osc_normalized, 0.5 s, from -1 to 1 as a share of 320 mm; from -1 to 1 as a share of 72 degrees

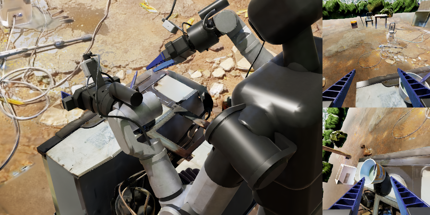R 529 -62 151, 57 64 -52, 23 -73 -65, 62. L 537 219 240, 96 -14 -24, -15 -99 -2, 103. Camera -329 793 1063, 51 -54 -67, -72 -69 0

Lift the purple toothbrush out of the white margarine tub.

[0.023, 0.066, -0.043, 0.048, 0.061, 0.024, -0.13, 0.000, 0.000, 0.000, 0.000, 0.000, 0.000, -1.00]
